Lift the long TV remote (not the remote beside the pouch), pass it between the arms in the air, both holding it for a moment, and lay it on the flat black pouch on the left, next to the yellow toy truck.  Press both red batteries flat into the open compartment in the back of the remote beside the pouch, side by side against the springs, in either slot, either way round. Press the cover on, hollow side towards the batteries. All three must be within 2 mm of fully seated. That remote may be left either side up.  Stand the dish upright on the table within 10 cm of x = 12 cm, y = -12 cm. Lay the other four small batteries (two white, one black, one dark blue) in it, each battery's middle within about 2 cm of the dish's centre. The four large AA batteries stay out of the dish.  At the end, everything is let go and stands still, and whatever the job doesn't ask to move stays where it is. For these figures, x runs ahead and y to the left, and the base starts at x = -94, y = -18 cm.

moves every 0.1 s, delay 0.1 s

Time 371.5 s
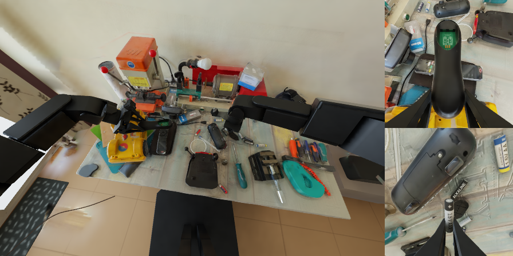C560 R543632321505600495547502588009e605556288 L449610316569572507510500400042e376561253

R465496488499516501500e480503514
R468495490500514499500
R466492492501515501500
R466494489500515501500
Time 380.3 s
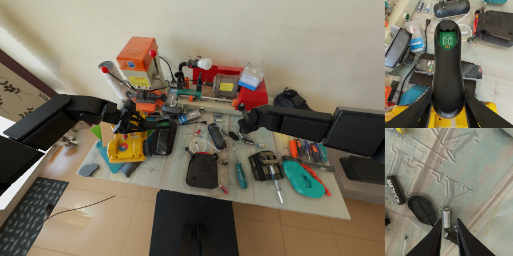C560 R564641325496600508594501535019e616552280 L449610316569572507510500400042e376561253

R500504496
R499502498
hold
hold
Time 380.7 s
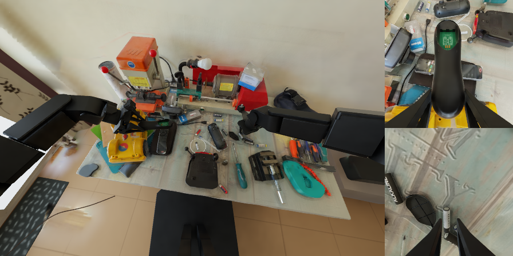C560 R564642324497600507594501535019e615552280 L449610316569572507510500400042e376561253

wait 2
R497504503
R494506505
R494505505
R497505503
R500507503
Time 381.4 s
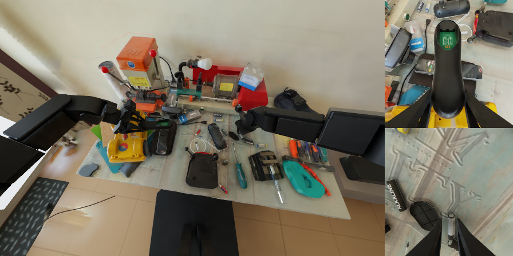C560 R561644326496600507594501535019e613554282 L449610316569572507510500400042e376561253

R501506502
R499505501
R500506501
R501508500
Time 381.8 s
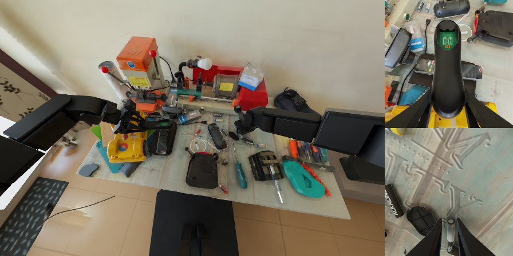C560 R561646326497600507594501535019e612555282 L449610316569572507510500400042e376561253

R501508500
R501505500
hold
hold
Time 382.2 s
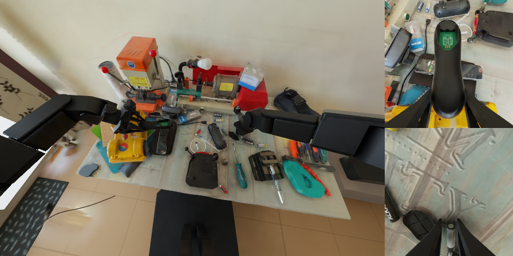C560 R561648326497600507594501535019e612556282 L449610316569572507510500400042e376561253

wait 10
R502501499
R503501496
R504501494
R505501492
R503501492
R503501492
R503501493
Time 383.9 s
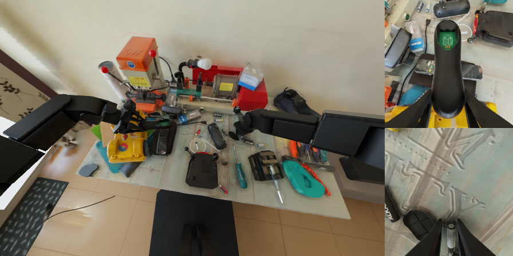C560 R561648326496600508594500535020e612556282 L449610316569572507510500400042e376561253

R504501494
R504501494
R504501494
R503501495
R503501497
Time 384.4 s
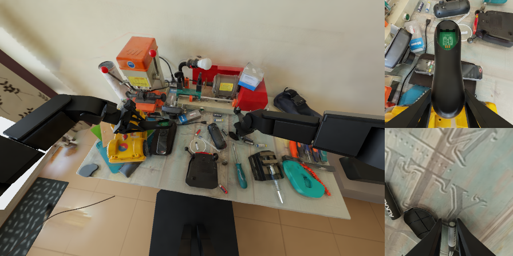C560 R561648325496600508593501536020e612556282 L449610316569572507510500400042e376561253

R502501498
R503501499
R502501499
R502501499
R502501499
R502501499
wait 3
R500501500500500500495
R500501500500500500495
R499501500500500500491
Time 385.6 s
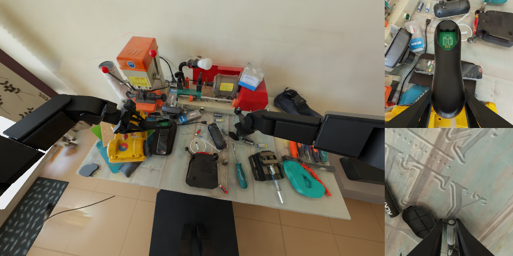C560 R562648325496600508593501535016e613556281 L449610316569572507510500400042e376561253

R498501500500500500493
R497501500500499501494
R496501500500499501495
R496501500500500500495
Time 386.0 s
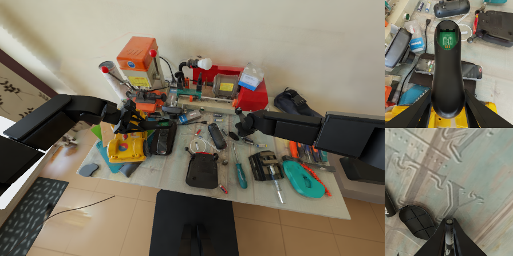C560 R563648325496600508594500535009e613556281 L449610316569572507510500400042e376561253

R496501500500500500495
R496486499500499501505
R498470499
R488452503502500501500
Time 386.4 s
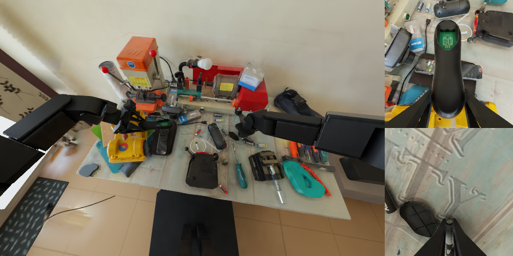C560 R562647322497600505593501536009e613555281 L449610316569572507510500400042e376561253

R482440510504501501500
R465454511506500503500
R457475507506500504500e486508510
R454488501503501503500e478517512
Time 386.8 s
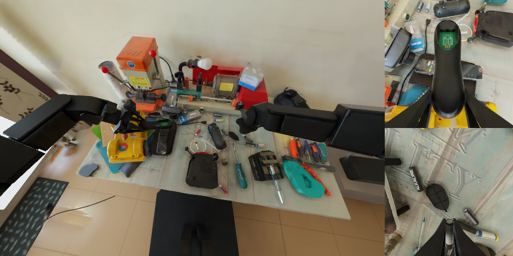C560 R558633321500600506595498532009e615551282 L449610316569572507510500400042e376561253

R459491501502500504500
R461490502503499503500
R464490503503502501500
R454491500502501503500
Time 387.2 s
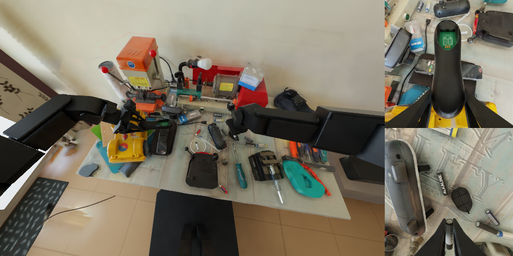C560 R547633319500600506596499528009e608556285 L449610316569572507510500400042e376561253

R460491500502498504500
R465492500502499502500
R466493500503502501500
R455493498503501502500
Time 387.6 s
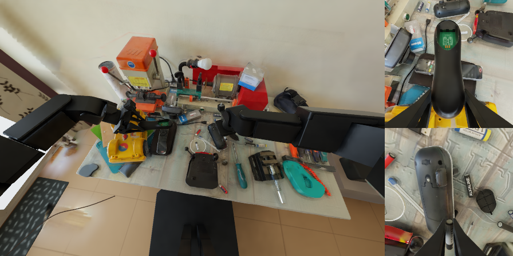C560 R535633317499600506597499526009e599561290 L449610316569572507510500400042e376561253

R462492499502499503500
R466492500502500502500
R467493501502503501500
R457493499502502501500
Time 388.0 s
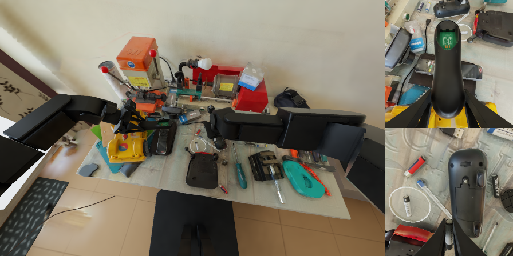C560 R523632314499600506597499523009e589564294 L449610316569572507510500400042e376561253

R464493501
R471501502
R478508504502503501500
R482508504502503500500
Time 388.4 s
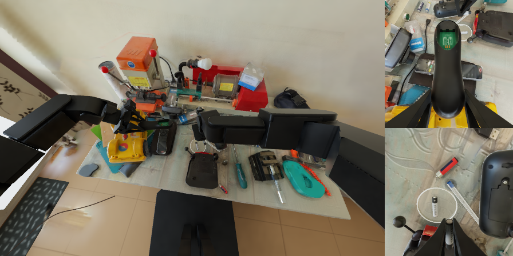C560 R510634312498600506597500523009e578568296 L448610316569572507510500400042e376561253

R484507504
R493507510503501501500
R499511509
R497507508e498509494
